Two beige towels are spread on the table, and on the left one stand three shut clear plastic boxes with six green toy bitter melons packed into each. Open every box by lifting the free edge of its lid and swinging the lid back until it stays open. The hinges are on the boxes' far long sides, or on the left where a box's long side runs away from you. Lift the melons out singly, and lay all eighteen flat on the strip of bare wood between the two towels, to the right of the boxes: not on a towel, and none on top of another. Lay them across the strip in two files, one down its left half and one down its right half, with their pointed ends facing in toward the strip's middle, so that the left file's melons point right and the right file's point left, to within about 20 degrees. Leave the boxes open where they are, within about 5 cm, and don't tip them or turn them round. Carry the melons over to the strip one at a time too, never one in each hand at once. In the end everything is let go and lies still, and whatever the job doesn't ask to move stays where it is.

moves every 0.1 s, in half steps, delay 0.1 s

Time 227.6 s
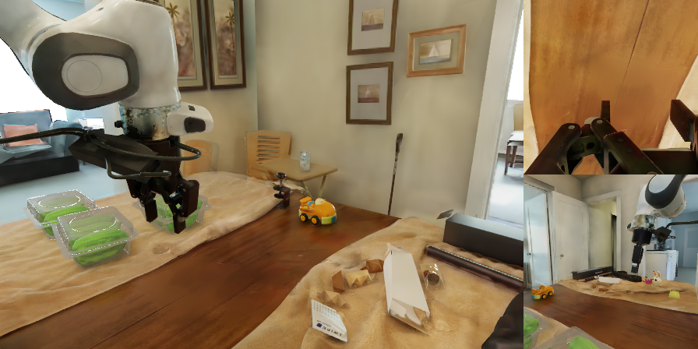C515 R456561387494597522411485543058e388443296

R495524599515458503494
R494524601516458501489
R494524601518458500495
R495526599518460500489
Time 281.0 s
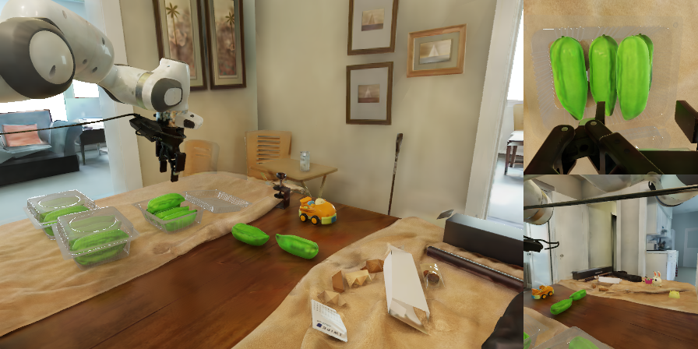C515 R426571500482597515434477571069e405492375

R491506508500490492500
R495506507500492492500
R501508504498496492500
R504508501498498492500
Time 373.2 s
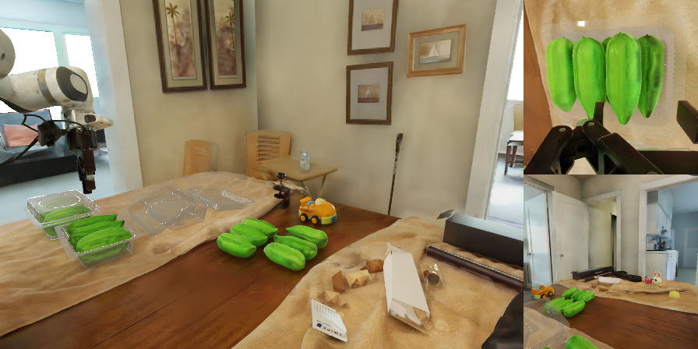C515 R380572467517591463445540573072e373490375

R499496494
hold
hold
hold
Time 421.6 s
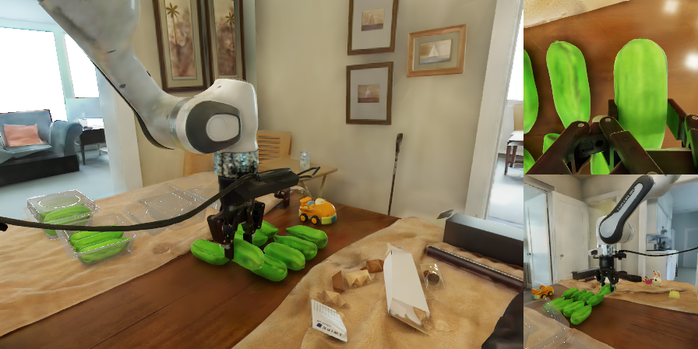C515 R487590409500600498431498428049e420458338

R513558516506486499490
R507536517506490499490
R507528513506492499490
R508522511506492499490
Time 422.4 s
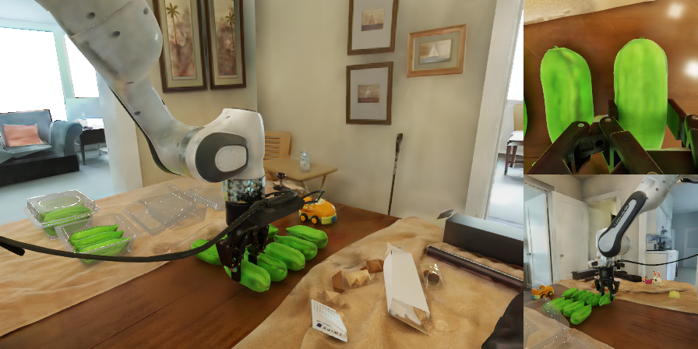C515 R489602409499600497435498424049e425464343

R504518509506494499490
R506520509506494499490
R506514509506494499490
R506508509506494499490
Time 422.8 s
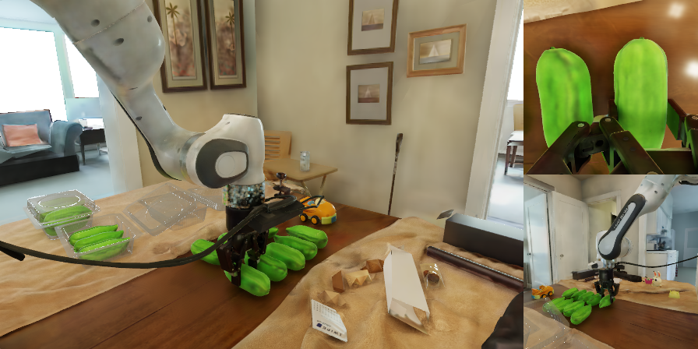C515 R489605409499600497435498424049e426465343

R506504509506494499514
R504500509506494499509
R503500505504496499509
hold
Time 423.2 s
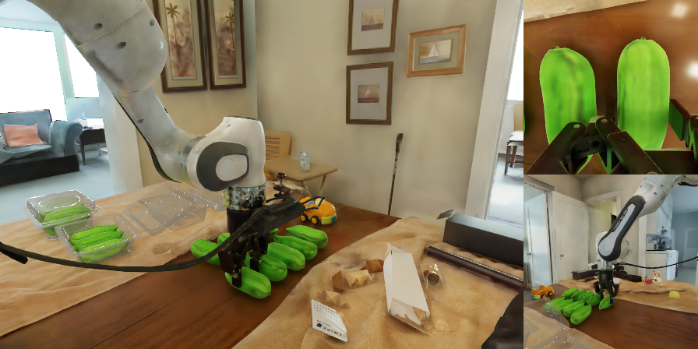C515 R489605410500600499436499423056e427466344

hold
hold
hold
hold
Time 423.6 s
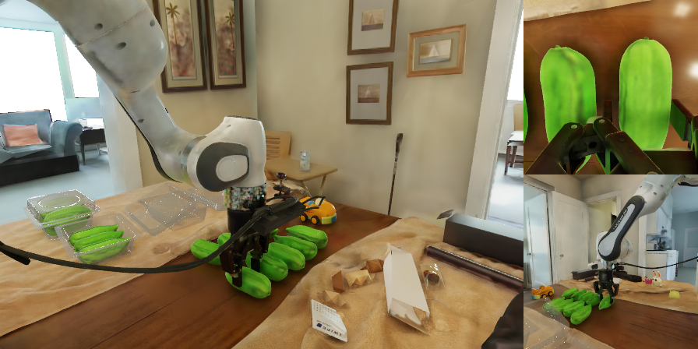C515 R490605410500600500437500422058e426466343

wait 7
R496478499
R494456501
R471424508500516500500
R444396515500528500500
R418404518498542500500
R400422518496548501500
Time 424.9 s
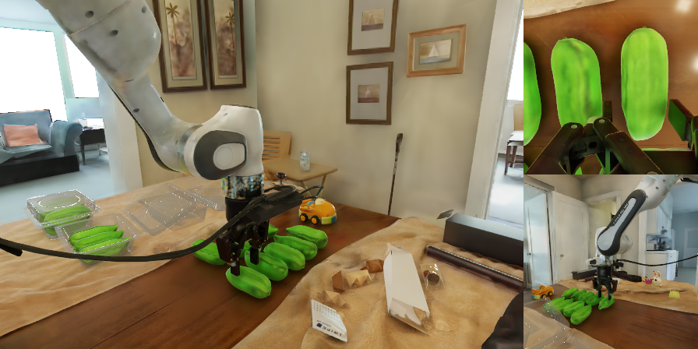C515 R488598413501600501432501427058e424463342

R391450514496552503505
R394470509496554503505
R400478508496556501505
R406478509496556501500
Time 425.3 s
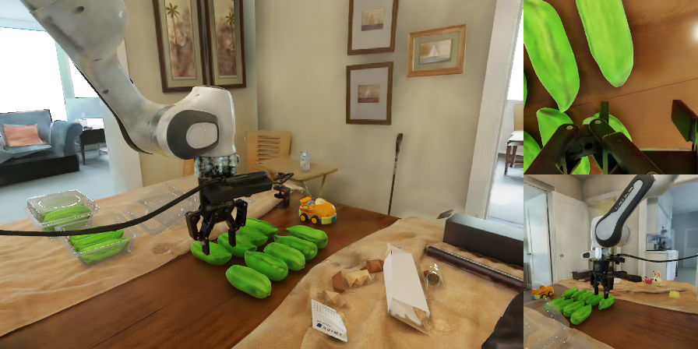C515 R473591419500600501416501445063e416458340

R409476512496556499500
R411476514498556498500
R413474513498556498500
R413474513498556498500
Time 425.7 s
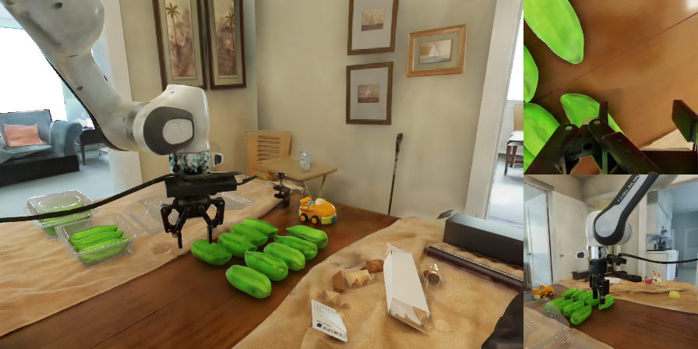C515 R458590423499600500405499469064e410455340

R415474515497556496505
R415474515499556496505
R415474515499556496500
R415474515499556496500
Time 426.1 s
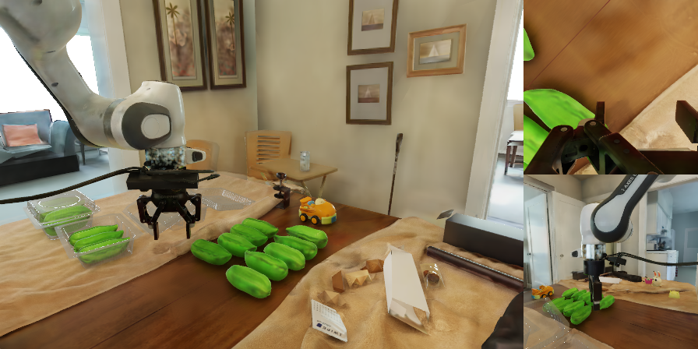C515 R444588428499600500400499495070e405454340

R417474514497556496500
R420474516497556496500
R420474516497556496500
R419474514497556496500
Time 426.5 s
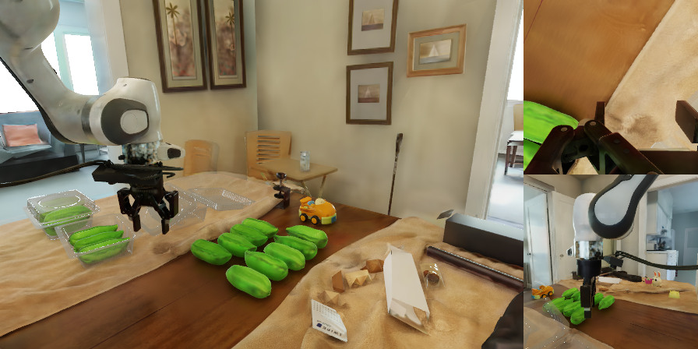C515 R431586433499600501402499521070e400453340

R419474514497556496500
R419472512495554497500
R421470514495554497500
R423470513495552497500
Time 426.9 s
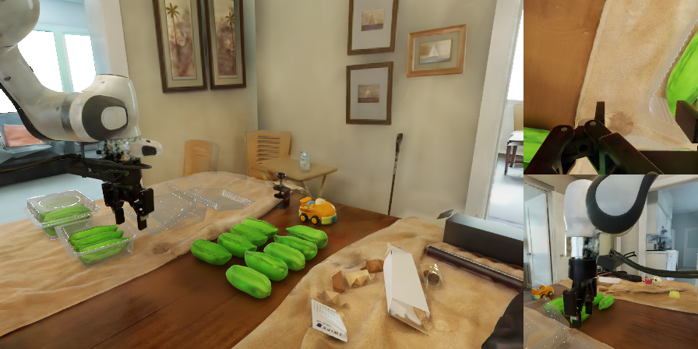C515 R417584437498600501411498546070e396452340

R449474508495540497500
R456474507495536497500
R465476507493532497500
R467476507493530497500
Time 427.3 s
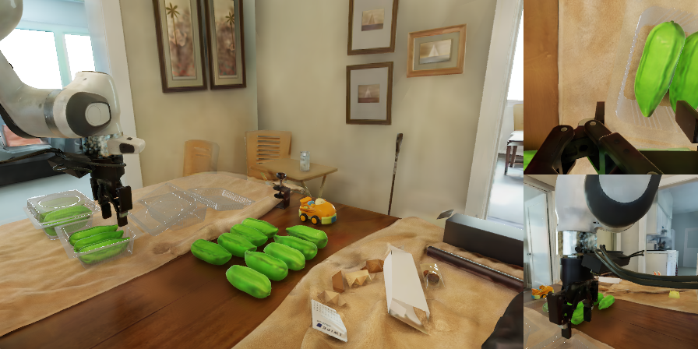C515 R407583440498600502422497563070e393452340

R467478507493528495500
R471480506493524495500
R476482503495520495500
R484484503495518495500
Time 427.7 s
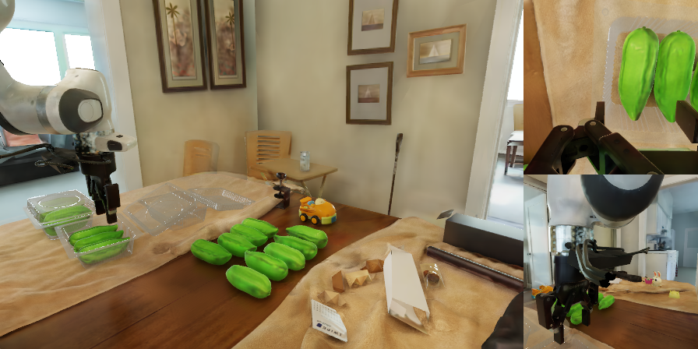C515 R401581442498600502430497572070e392452340

R488486500495516495500
R490486500493514495500
R488486500493514495500
R492486502493512495500
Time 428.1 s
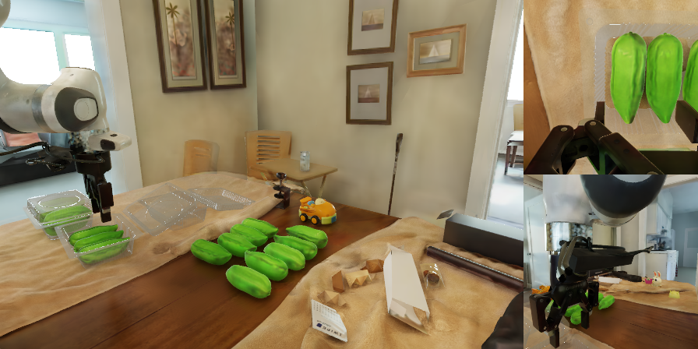C515 R398580443498600502435497576070e391452341

R496488501495510495500
R500490498495506495500
R504492497495506495500
R504492497495504495500
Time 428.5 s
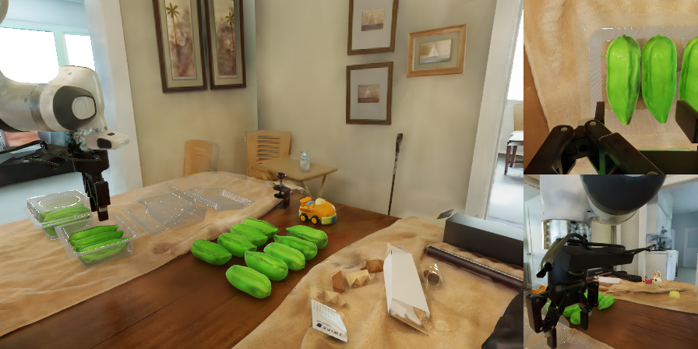C515 R397580443498600502437497578070e390452341

R504492497495504495500
R504492497495502495500
R505494497497502495500
R506496499
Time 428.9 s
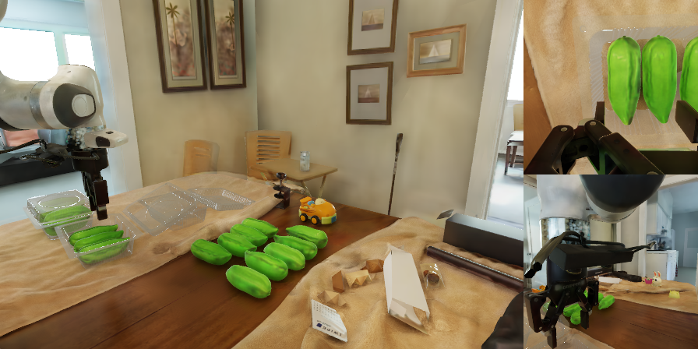C515 R397579443499600500438499579070e390452341

R506500499
R504500499
hold
hold
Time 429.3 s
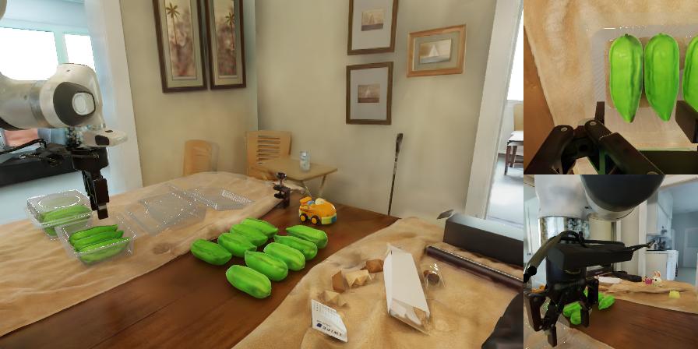C515 R398579443500600500439500579070e390452341

hold
hold
R501520496500498502480
R505540493500498502480
R505560493500498502478
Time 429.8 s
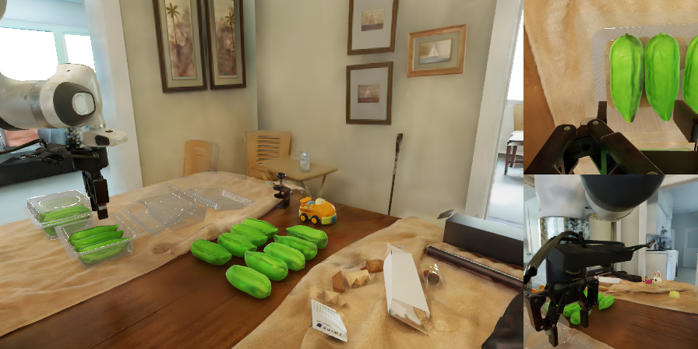C515 R398579443500600499439501579061e390452341

R505576495500498502487
R504576497
R502570502
R503562504
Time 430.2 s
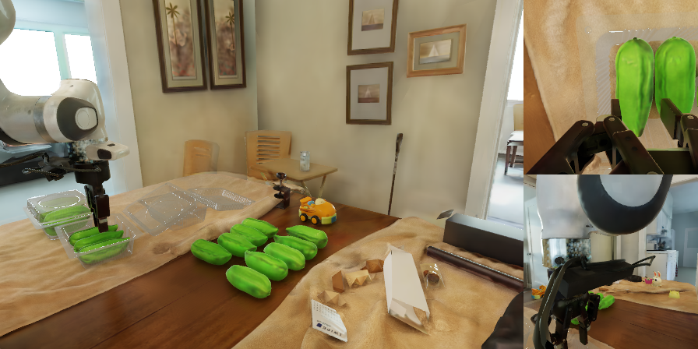C515 R398588441501600497439502579044e390455345

R503554504
R503548504
R501546504
R501534504
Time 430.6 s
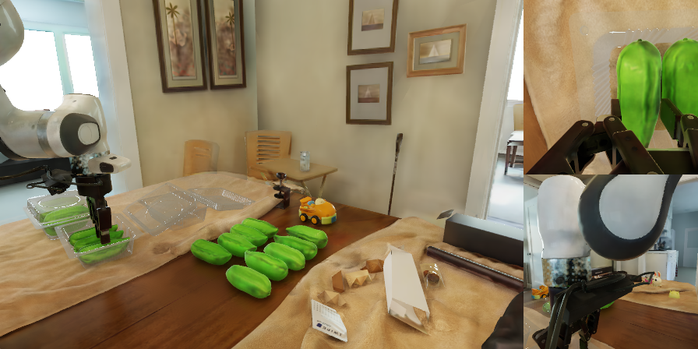C515 R398595441501600497439503579044e390457349

R500522502
R498518509505498503527
R494520511505498503527
R494520511505498503524
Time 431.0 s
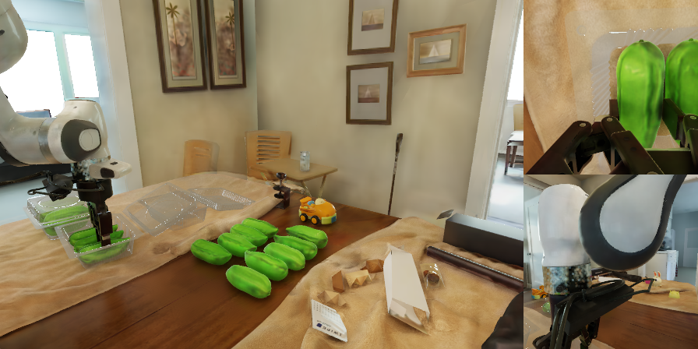C515 R398598441501600497439503579051e390459351

R494518511505498503515
R494512509504498501486
R494508509504498501480
R495506507502498502483
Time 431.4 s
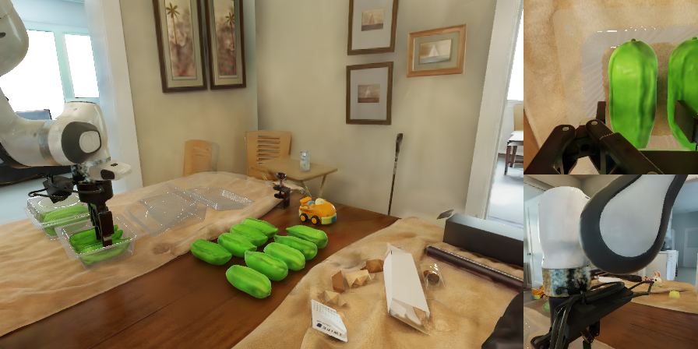C515 R398599442501600498439502579063e390459351

R495506503502498502493
R496516503
R497526505
R496526503
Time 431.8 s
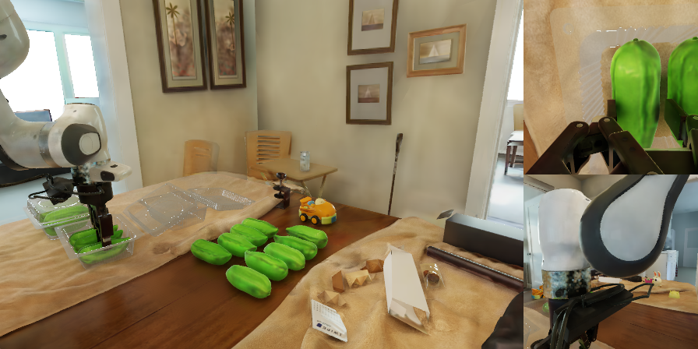C515 R398600443501600499439501579051e390460352

R496520503
R496510503
R497500505
R497496505
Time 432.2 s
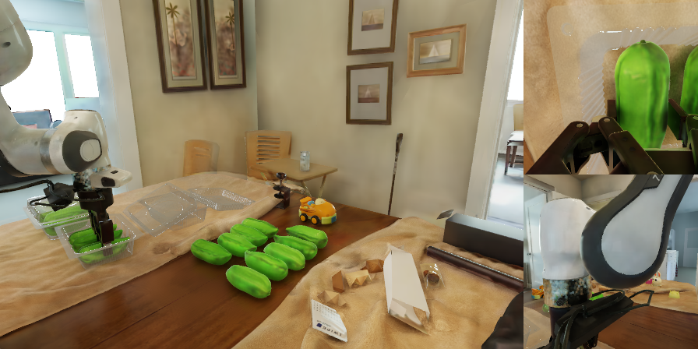C515 R398603442501600499439502579051e390461354

R497496505
R498496502500500502460
R498498502500500502460
R500498500500500502460
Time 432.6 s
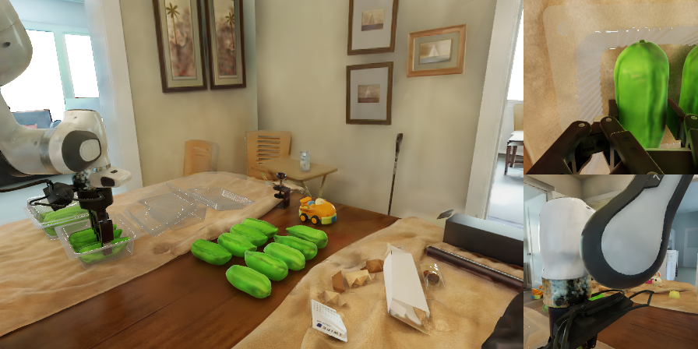C515 R397603443501600499438501579048e390461354

R500498500500500502460
R502500498500500502460
hold
hold
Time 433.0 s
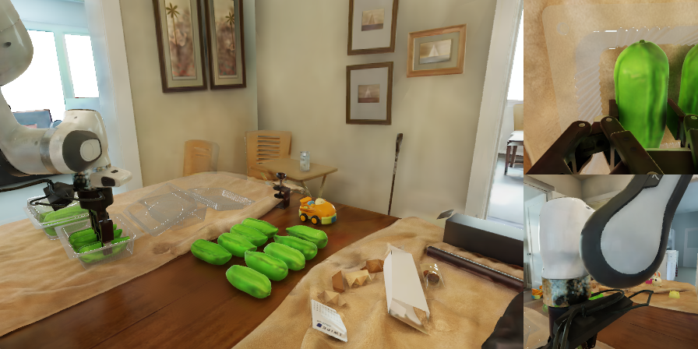C515 R397603443500600499438501579048e391461354

hold
hold
R498488498
R497478496
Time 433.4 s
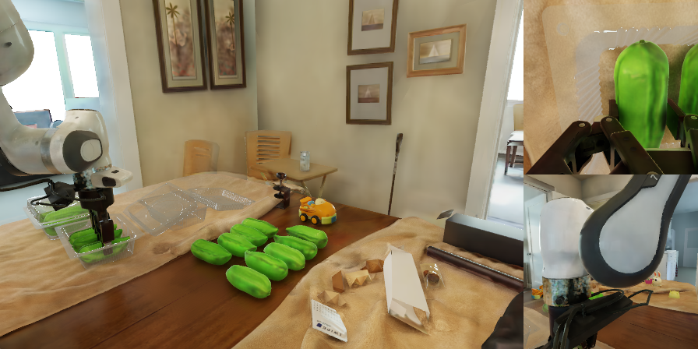C515 R397603443500600500438500579048e391461354

R497468496
R495460495
R496454491
R495450487
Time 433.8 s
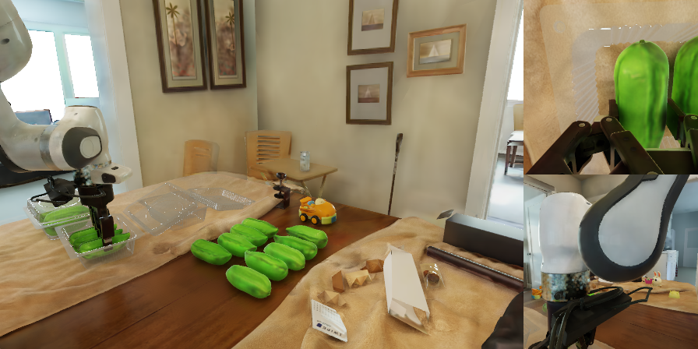C515 R397600444500600501438499579048e391460352

R495436483
R495424483
R496416480
R496410480
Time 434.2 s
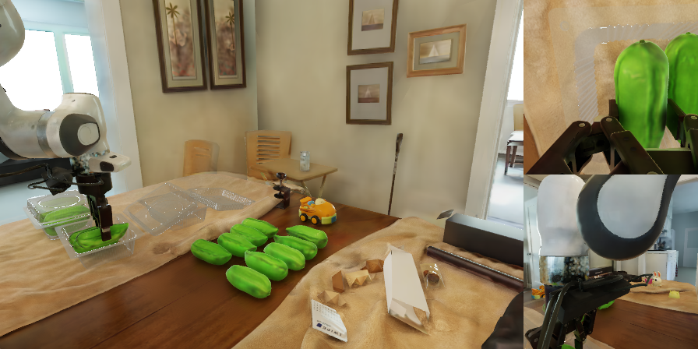C515 R397592445500600501438499579048e390457348

R496434482
R496458482
R498482482
R498496482
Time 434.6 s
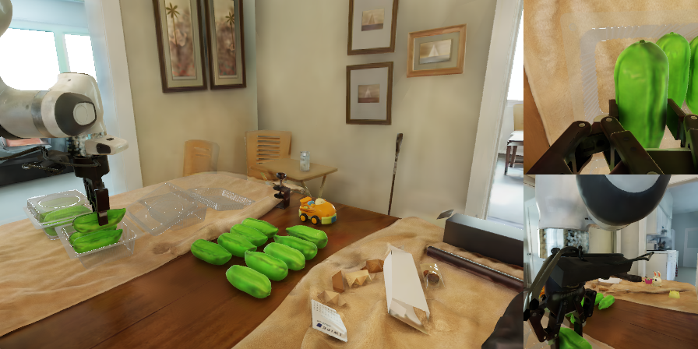C515 R397583445500600502438498578048e390453343

R499498484
R499498484
R499498486
R500496490
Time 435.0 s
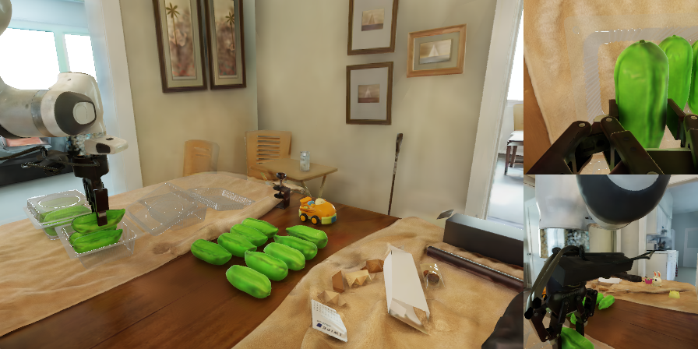C515 R397583443499600500438499578048e390453343

R501494494
R499494496
R500496498
hold
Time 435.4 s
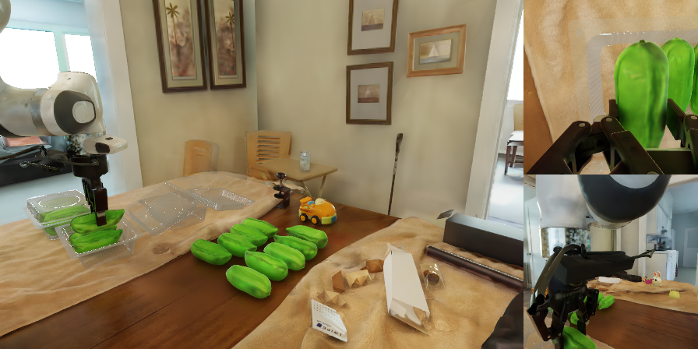C515 R397583443499600500438500578048e390453342

hold
hold
hold
R520500496500512498490
R541500490500526498490
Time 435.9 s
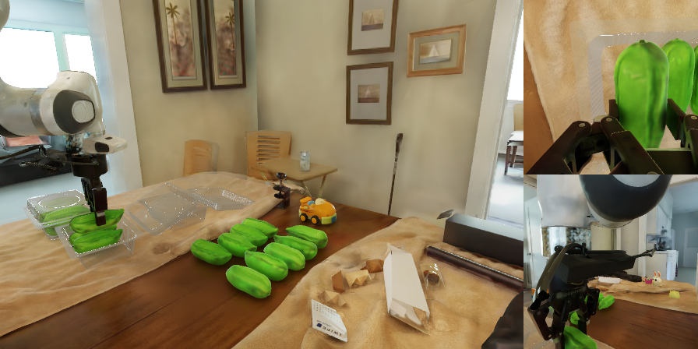C515 R397582442499600500439500579048e390453342

R566498485500538498490
R584496479500546498490
R591496476500552500490
R591496476500554500490
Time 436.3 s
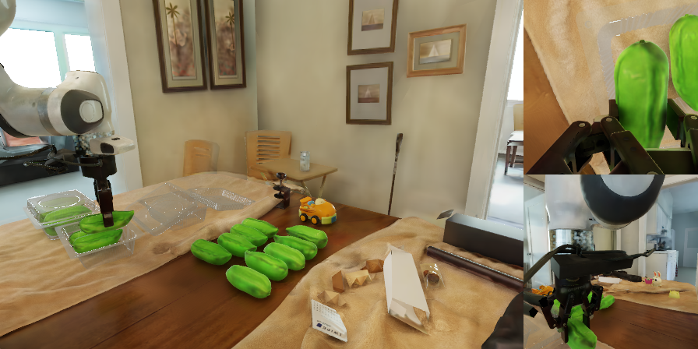C515 R405582440500600499454501589048e391452341

R589496474500556500490
R585496477500556502490
R583496477500556502490
R581496478500556502490
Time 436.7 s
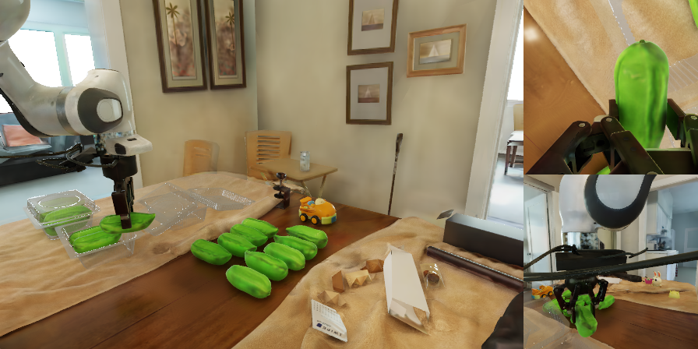C515 R419582436501600499480501598048e394452340

R579496478503556504490
R579496478503556504490
R579496478503556504490
R581496478502556502490
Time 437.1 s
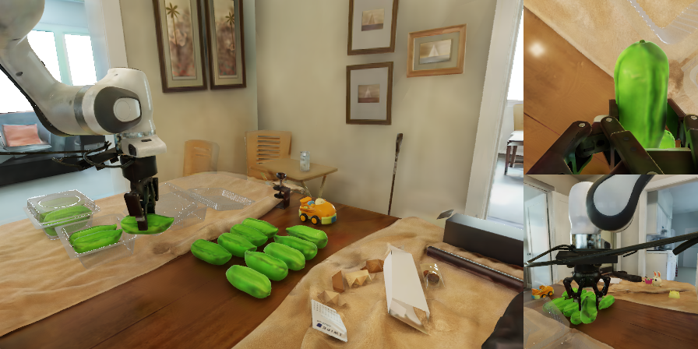C515 R432582433501600499509501600048e397452339

R582498480500556502490
R582502482501556504490
R582514484501556504490
R585524487502556502490
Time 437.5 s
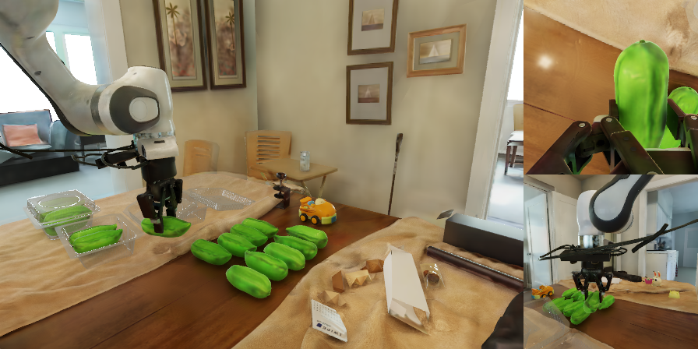C515 R444581428501600499536501593048e399452338

R574550493500548502490
R564572504500538500490
R555582511502530500490
R545572520502522500490
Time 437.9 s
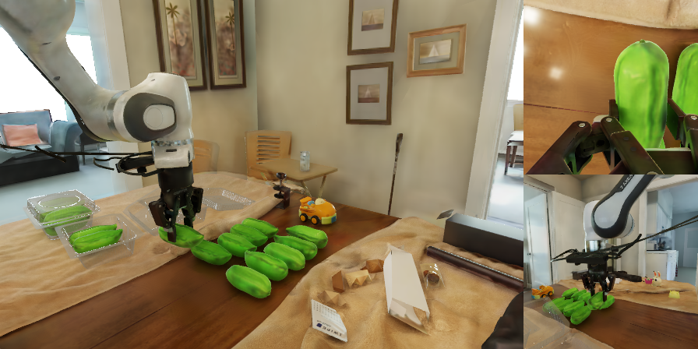C515 R453586423499600498556502583048e402453340

R535566522504514497490
R527556525504508497490
R521548524504506497490
R519536525
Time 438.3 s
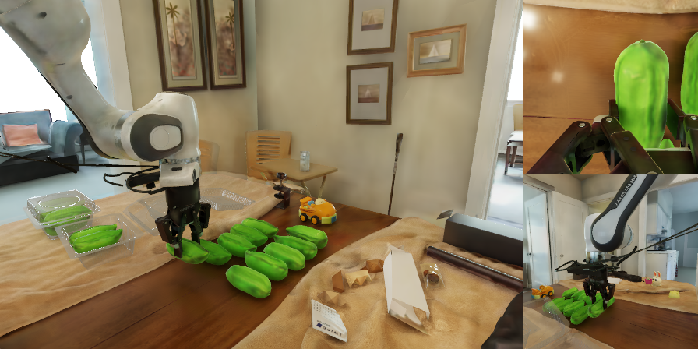C515 R455595422499600498562502579048e404457346

R517532525
R515530526
R515532526
R513534524
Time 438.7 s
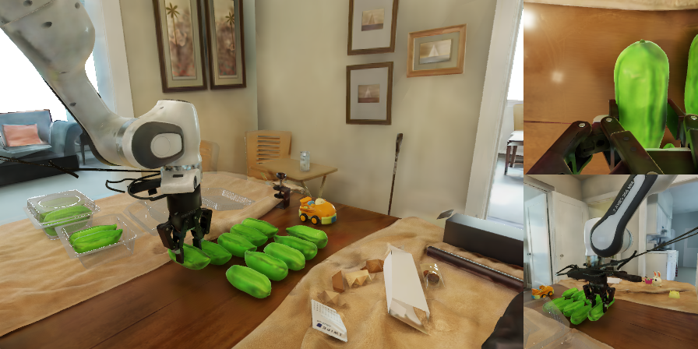C515 R456598422500600497562502578048e404458348

R513534524
R515534524
R515528524
R515522524
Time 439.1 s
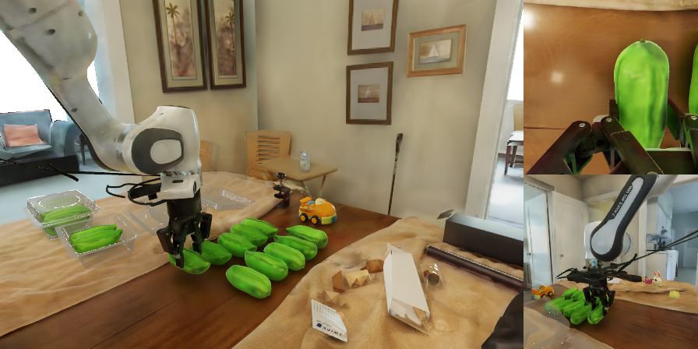C515 R456601423500600497563502578048e404460349

R515516524
R515514524506500501514
R514512520504500501509
R511510512502498502509
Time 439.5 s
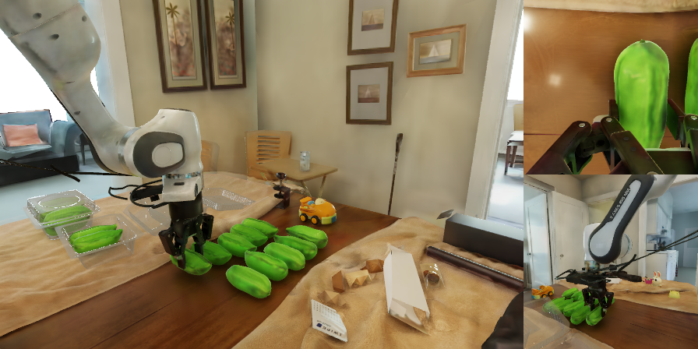C515 R457602424500600499564501577050e405461351

R507506505
hold
hold
R498498498
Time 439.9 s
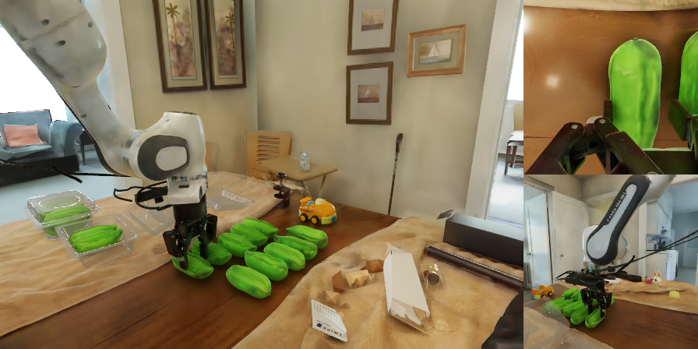C515 R458604426499600499563501577057e406462352

R498498498
R498498498
R498498498
R498498498
R498498498
R498498498
R498498498
R498498498
R498498498
R500498498
R500498498
R500498498
R499498496
R499498496
R499498496
R499498496
R499498496
R499498496
R499498496
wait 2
